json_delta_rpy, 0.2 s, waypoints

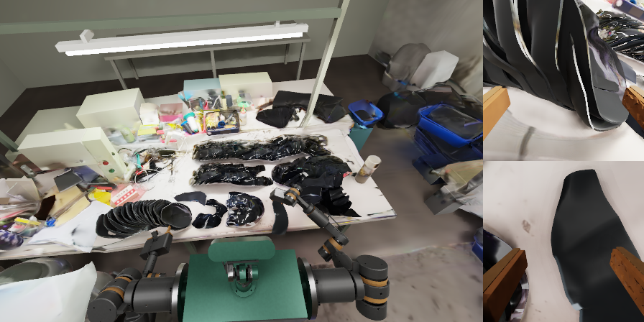R 520 -222 58, 30 20 -93, -25 -93 -28, 53. L 358 430 90, 94 1 -35, 13 -94 33, 72. Camera -128 -4 1213, 65 -1 -76, -4 -100 -2

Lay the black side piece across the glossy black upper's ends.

{"right": {"position": {"x": -43.8, "y": -2.1, "z": 23.9}, "rotation": {"roll": 13.0, "pitch": 0.1, "yaw": 0.1}, "grip": 0.73}, "left": {"position": {"x": 0.2, "y": 0.1, "z": 0.0}}}
